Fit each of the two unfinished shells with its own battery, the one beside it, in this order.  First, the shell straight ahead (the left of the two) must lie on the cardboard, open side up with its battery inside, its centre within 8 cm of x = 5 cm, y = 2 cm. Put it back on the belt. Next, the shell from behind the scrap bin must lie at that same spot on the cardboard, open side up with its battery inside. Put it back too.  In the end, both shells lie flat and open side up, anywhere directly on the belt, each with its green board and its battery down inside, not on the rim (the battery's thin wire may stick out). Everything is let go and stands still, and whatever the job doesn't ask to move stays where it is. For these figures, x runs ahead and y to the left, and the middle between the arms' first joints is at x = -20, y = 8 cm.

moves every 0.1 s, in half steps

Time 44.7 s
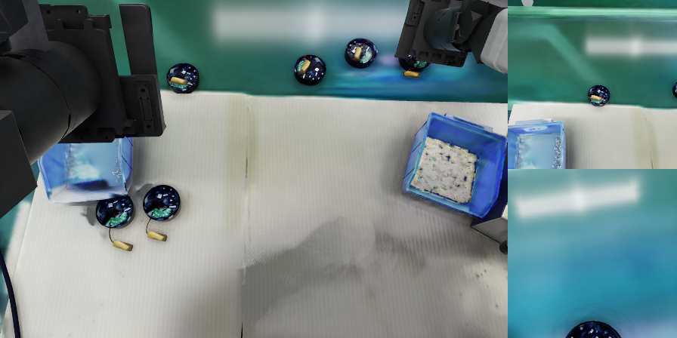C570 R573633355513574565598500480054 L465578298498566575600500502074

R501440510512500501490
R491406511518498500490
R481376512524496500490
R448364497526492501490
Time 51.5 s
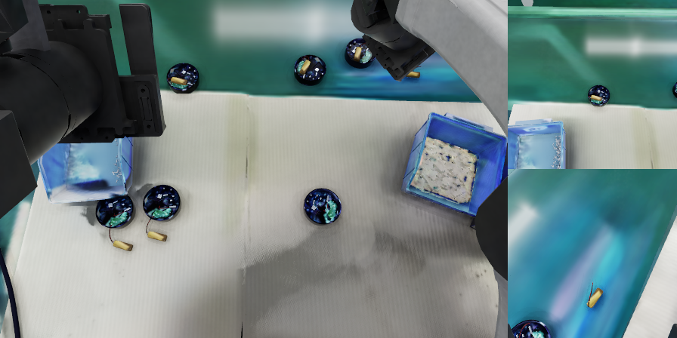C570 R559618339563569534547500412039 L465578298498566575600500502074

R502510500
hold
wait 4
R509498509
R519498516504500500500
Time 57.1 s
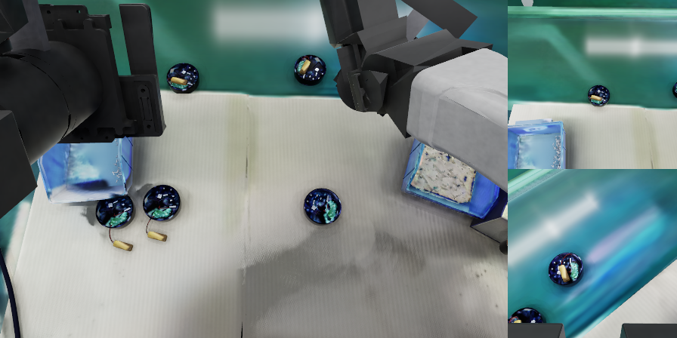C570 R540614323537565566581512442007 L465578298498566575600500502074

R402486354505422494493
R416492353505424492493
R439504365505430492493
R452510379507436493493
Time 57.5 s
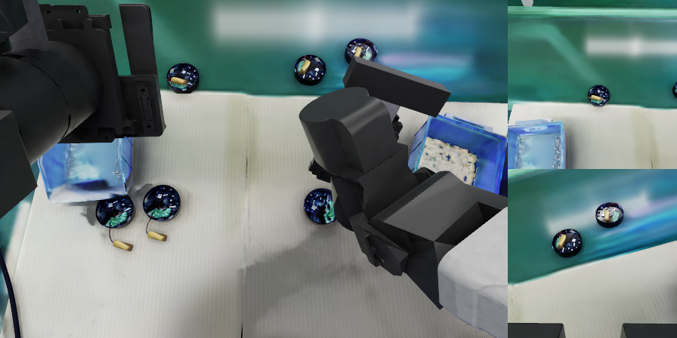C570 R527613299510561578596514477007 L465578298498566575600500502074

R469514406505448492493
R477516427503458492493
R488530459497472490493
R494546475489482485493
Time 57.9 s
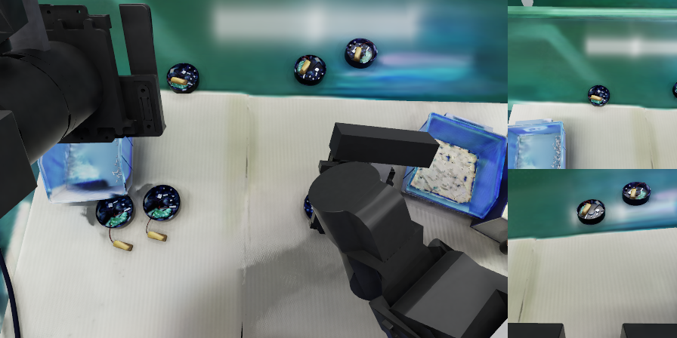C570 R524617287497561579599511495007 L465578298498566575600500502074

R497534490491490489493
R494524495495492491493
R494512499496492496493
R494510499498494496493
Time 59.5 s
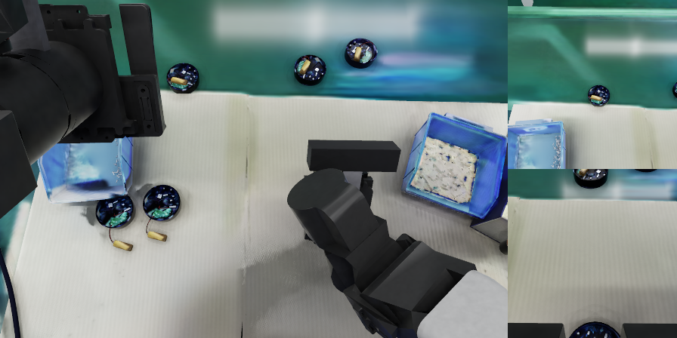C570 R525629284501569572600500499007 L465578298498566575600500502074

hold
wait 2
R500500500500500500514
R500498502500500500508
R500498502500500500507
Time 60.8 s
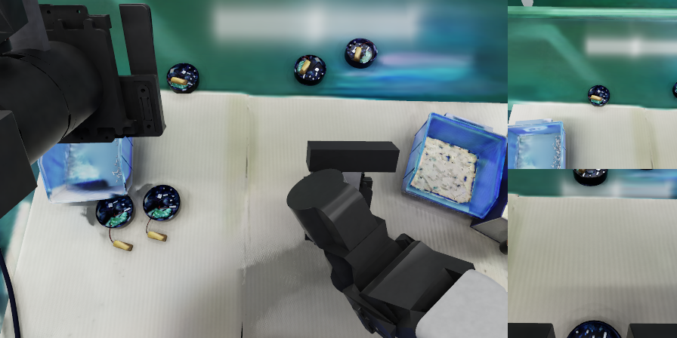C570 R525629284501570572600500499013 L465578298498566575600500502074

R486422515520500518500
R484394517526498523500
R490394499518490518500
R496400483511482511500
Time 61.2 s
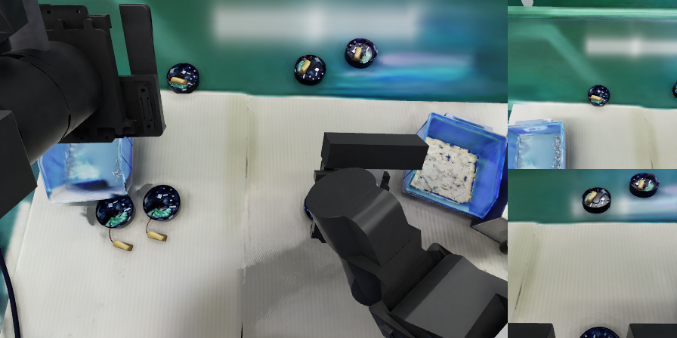C570 R525617284495564577600507502013 L465578298498566575600500502074

R501420468500476502540
R502436460494472497540
R499452466494474497540
R499462472496476500524
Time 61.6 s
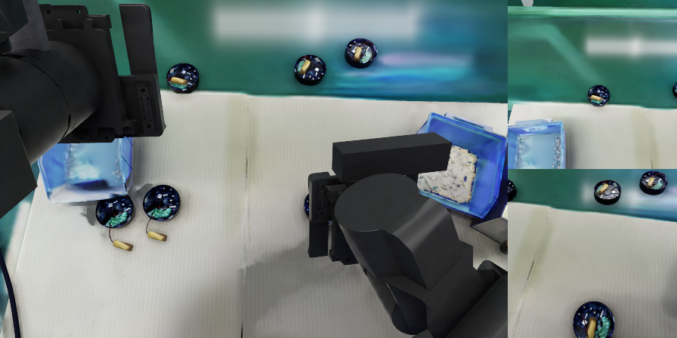C570 R527611276488570571599503514067 L465578298498566575600500502074

R502502478492484497511
R506538480489490493500
R505538488490496495500
R507534489492498495500
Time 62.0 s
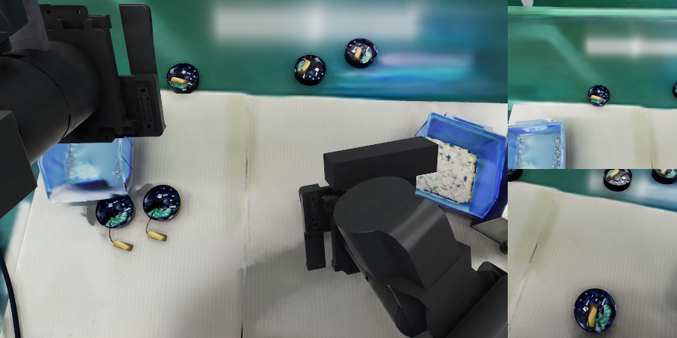C570 R527614274487574566598500519072 L465578298498566575600500502074

R507518493
R504510496
R504510496
R504510496
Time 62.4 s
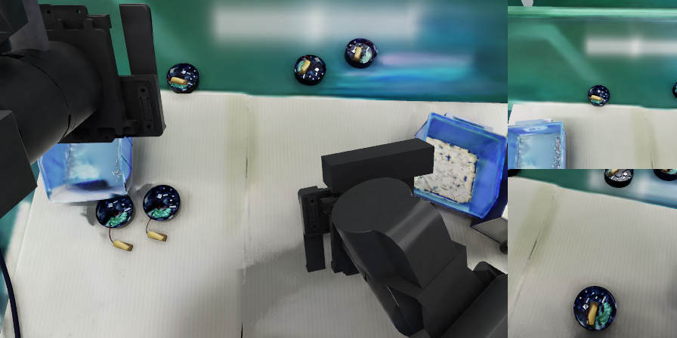C570 R527615273487574566598500520072 L465578298498566575600500502074

R504508496
R504504498
hold
hold
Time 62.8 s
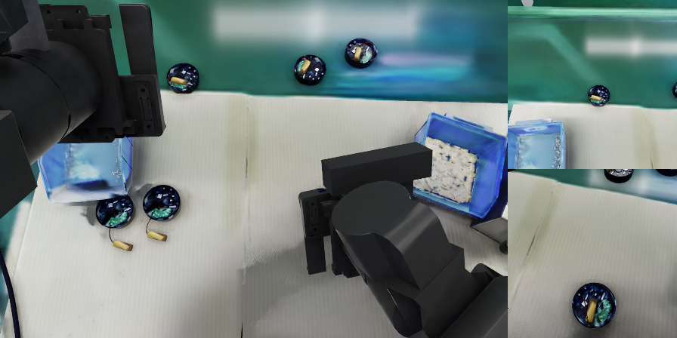C570 R528616273487575565598500520072 L465578298498566575600500502074

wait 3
R495496512504500502500
R490496523507500507500
R486504541511500507500
R487520551511500507500
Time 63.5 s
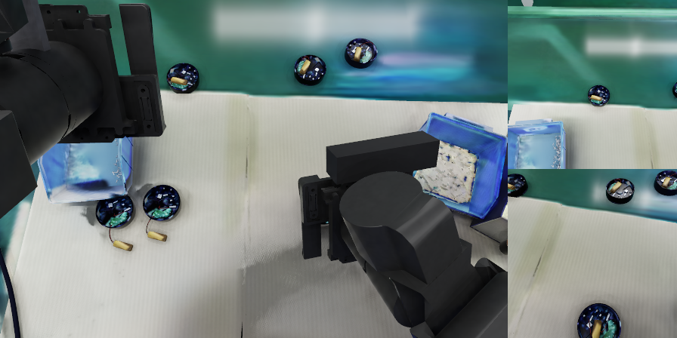C570 R525614279483568572598505519072 L465578298498566575600500502074

R491542547
R498558540498498498500
R502564520491498493500
R506568503485496488500
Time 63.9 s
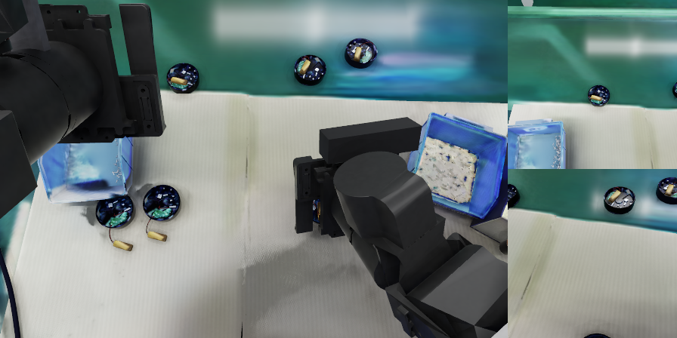C570 R524621286483566573598505518072 L465578298498566575600500502074

R505564492483496488500
R505558488483498488500
R505546488487500491500
R505538490489500493500
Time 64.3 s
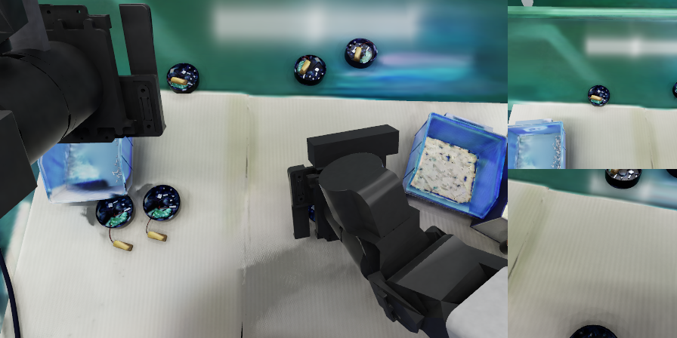C570 R525628285485572568598502519072 L465578298498566575600500502074

R503526494492500495500
R500518496494500495500
R500512498
R500512498
R500512498
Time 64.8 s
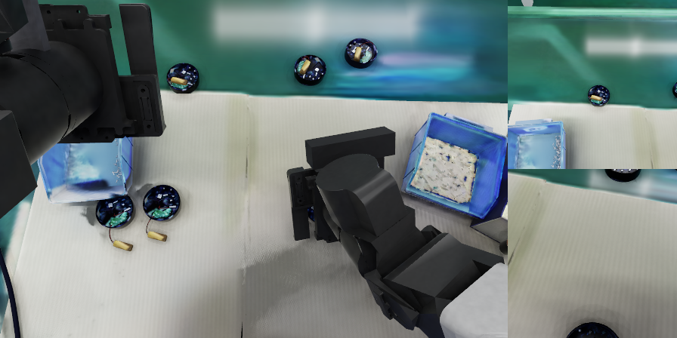C570 R525630284486573566598501519072 L465578298498566575600500502074

R500512498
R500506498
hold
hold
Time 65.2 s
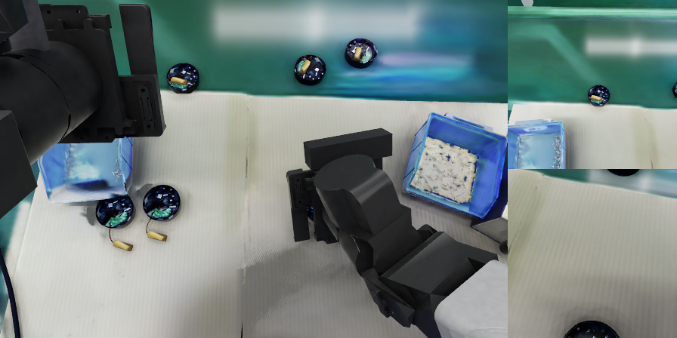C570 R526631284487574566598500519072 L465578298498566575600500502074

hold
R500500502500500500473
R500500502500500500473
R500498502500500500486
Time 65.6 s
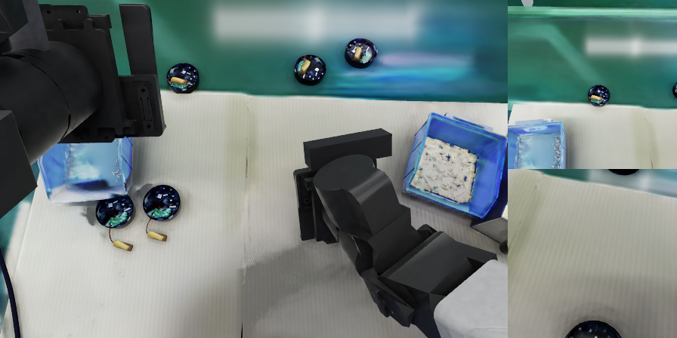C570 R526631284487575565598500519053 L465578298498566575600500502074

R498498502502500500493
R498498502502500500493
R500498502500500500493
R497478508508500505490
R493456513513500509490
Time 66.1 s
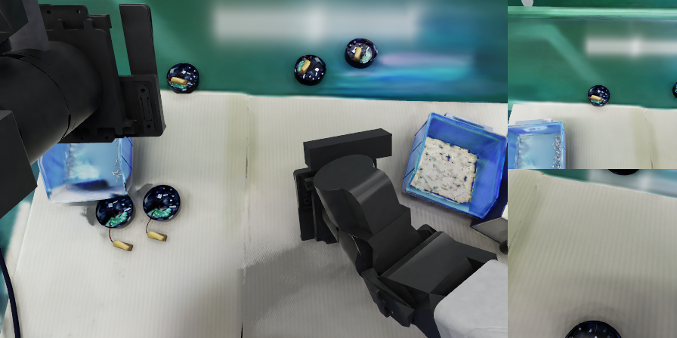C570 R526631284487574566598500519053 L465578298498566575600500502074

R490430519521500514490
R487406525526500517490
R496418544521502512490
R506438561513506507490
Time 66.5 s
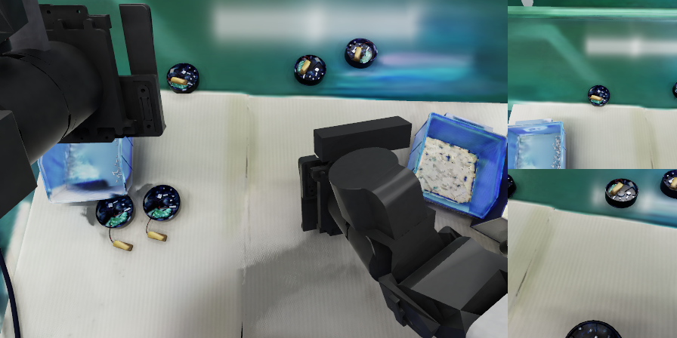C570 R525621288484567573598504518053 L465578298498566575600500502074

R521466589504508500490
R530492601496508498490
R547504617492508495490
R558498628492506495490
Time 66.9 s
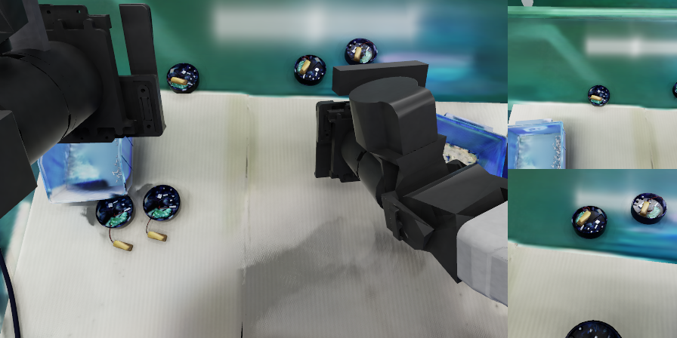C570 R533621306492569572600502509053 L465578298498566575600500502074

R574488642498506498490
R586484647502506500490
R601488637504506500490
R608494625504504500490
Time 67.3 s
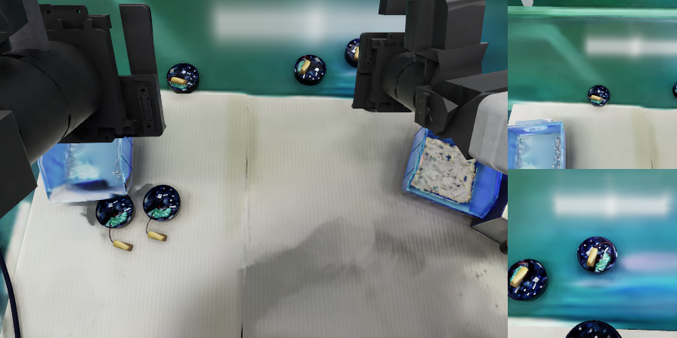C570 R550620330500570572600500499053 L465578298498566575600500502074

R606500605502502500490
R601504591502500500490
R580510568500498500490
R561512550500498500490
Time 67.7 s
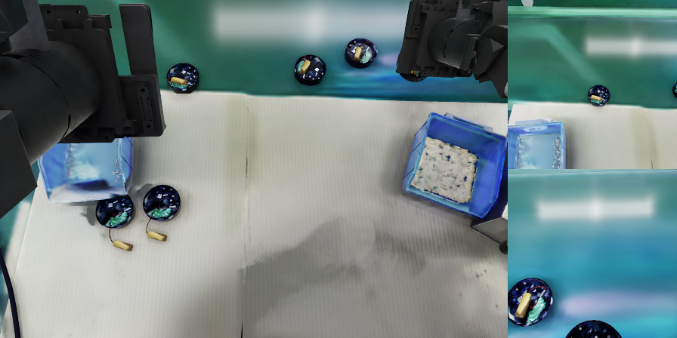C570 R568623344505570571600499494053 L465578298498566575600500502074

R529510529
R508506517500494502490
R497500512500494502490
R495496512
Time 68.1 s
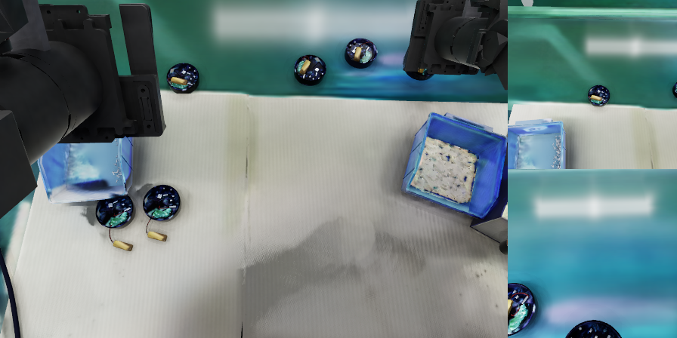C570 R571625346505571571600499494053 L465578298498566575600500502074

R497494510
R497494508
R497496508
R497496508
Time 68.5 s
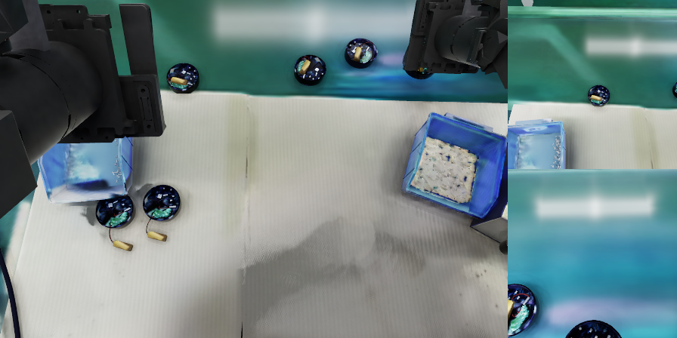C570 R571624346504571571600499495053 L465578298498566575600500502074

R497506506
R500516502498498502490
R500530496494500501490
R502538496492500501490
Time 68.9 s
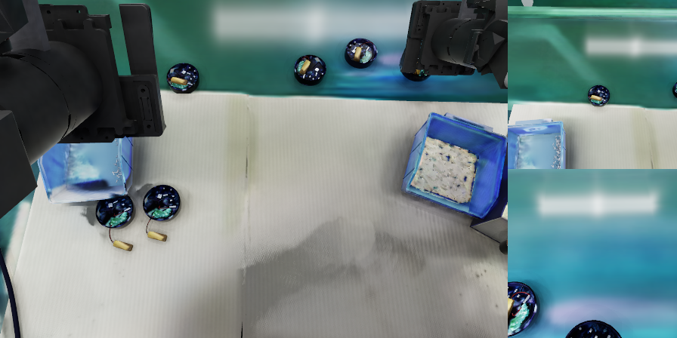C570 R570627346503572569600500496053 L465578298498566575600500502074

R502532496494500501490
R502524498
R502514498498500500490
R502510498
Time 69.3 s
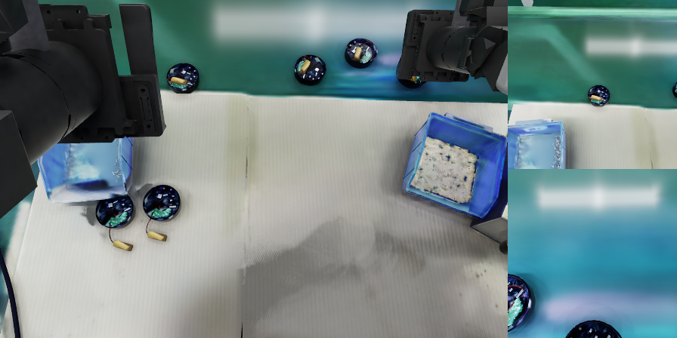C570 R570631345502574567600500496053 L465578298498566575600500502074

R502508500
R502506500
R502504500
R502502500
hold
R502502500
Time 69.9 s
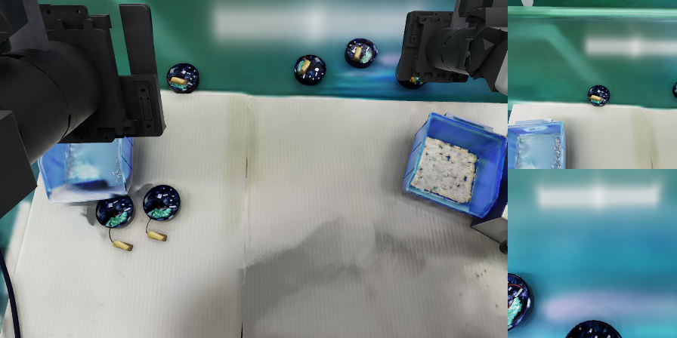C570 R570632345502574567600500497053 L465578298498566575600500502074

hold
R502504498
R502504498
R502506496
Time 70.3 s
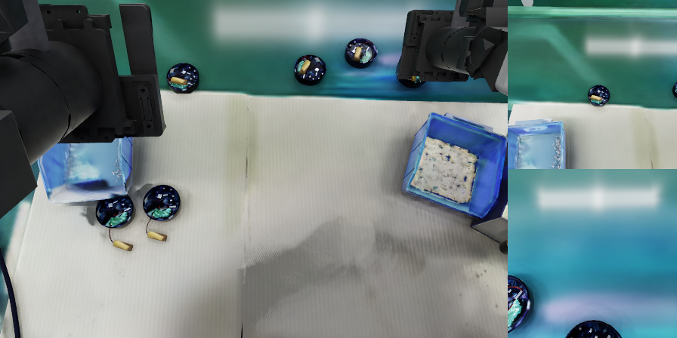C570 R571631346502574568600500496053 L465578298498566575600500502074

R500506496
R500504496
R500506496
R500504496
R500504496
R500504496
R500504496
R500504496
R500504496
R500504498
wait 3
R500500500498500500521
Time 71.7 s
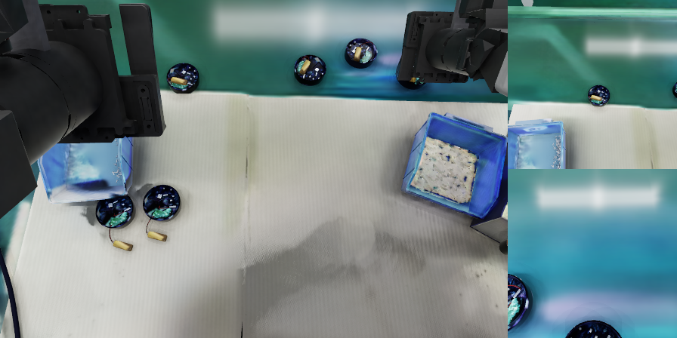C570 R571632345503574567600500496055 L465578298498566575600500502074

R500500500498500500521
R500498500500500500516
hold
R500496500
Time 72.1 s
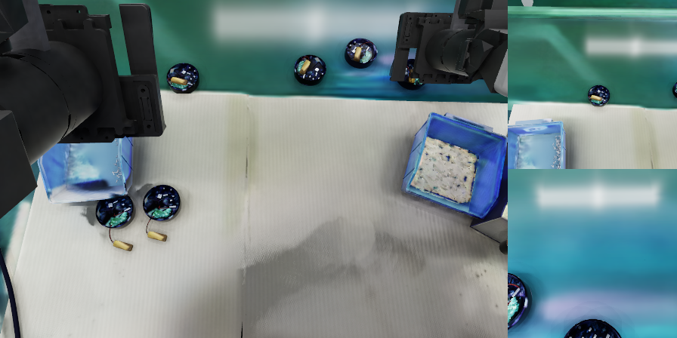C570 R571632345503574567600500496074 L465578298498566575600500502074

R500496500
R500496502
R499468506506500501500
R501440510512500499500
R499404512520500500500
R497366514526500499500
R484342496526498499500
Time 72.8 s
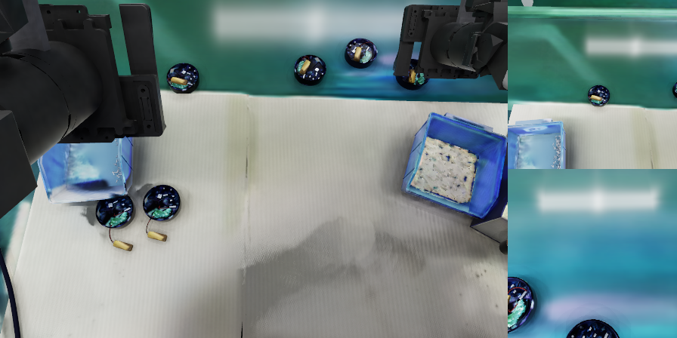C570 R571626345503572569600500496074 L465578298498566575600500502074

R472340477522496500500
R461352450512492499500
R449370429506490501500
R442386418502488500500
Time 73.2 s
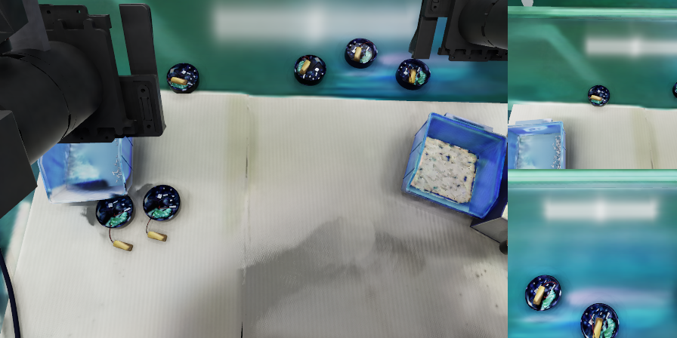C570 R567606337501571571600500499074 L465578298498566575600500502074

R446396416502488500500
R458440434498490500500
R469482451492492501500
R479504470492496499500
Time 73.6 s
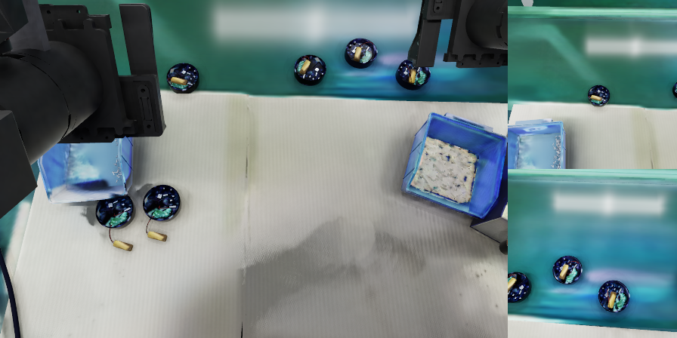C570 R562598327498574568600500504074 L465578298498566575600500502074

R484504480
R487492493
R489492493
R489492493
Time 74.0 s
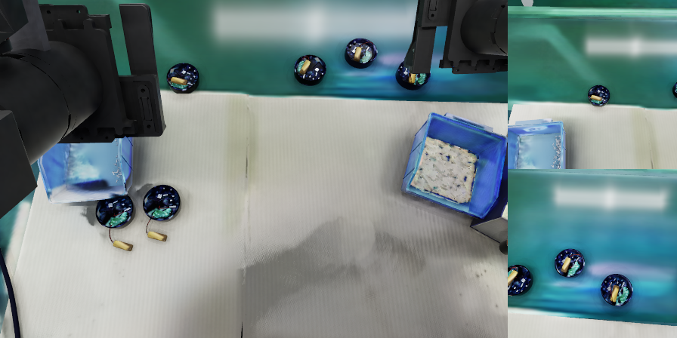C570 R561600326497575566600500504074 L465578298498566575600500502074

R491492493
R494488495
R498486498
R500486498
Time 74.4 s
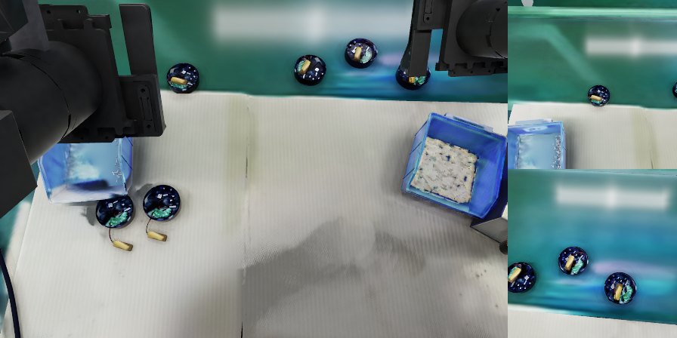C570 R560599325497575566600500505074 L465578298498566575600500502074

R500490500
R500496500
hold
hold
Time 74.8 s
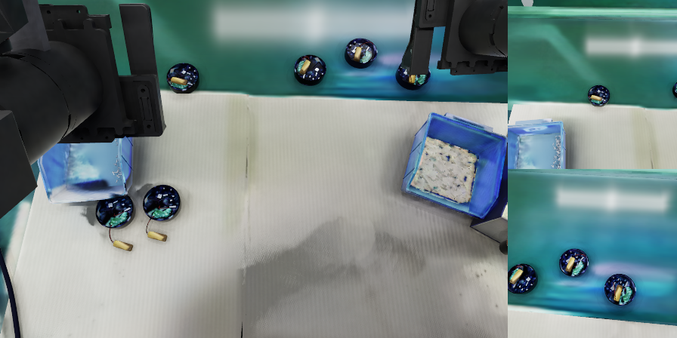C570 R560598325497574567600500505074 L465578298498566575600500502074

hold
hold
hold
hold
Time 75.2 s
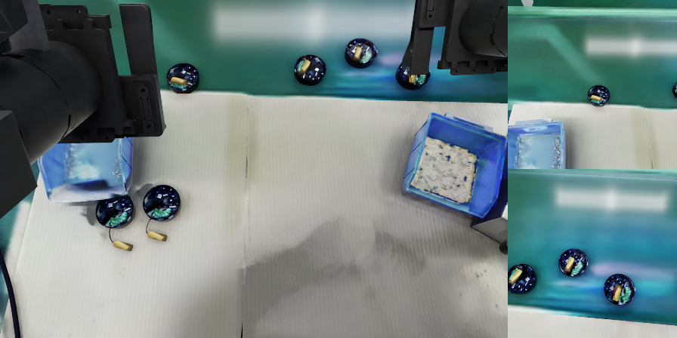C570 R560598325497574567600499505074 L465578298498566575600500502074

hold
hold
hold
hold
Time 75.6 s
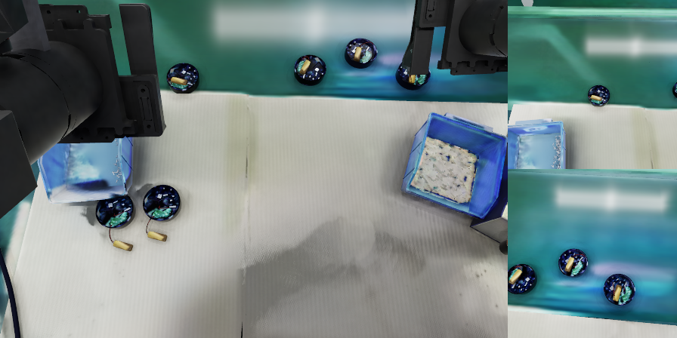C570 R560598325497574567600500505074 L465578298498566575600500502074

hold
hold
hold
hold
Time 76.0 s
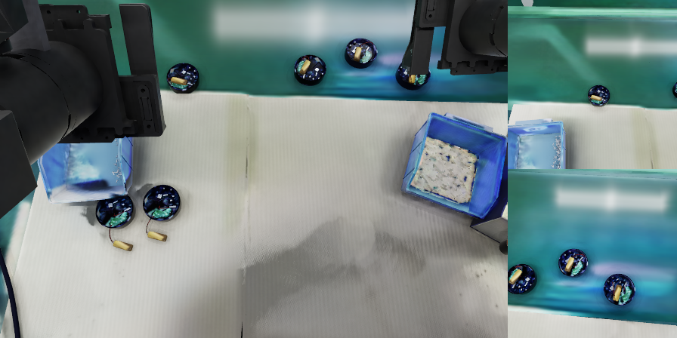C570 R560598325497574567600500505074 L465578298498566575600500502074

done
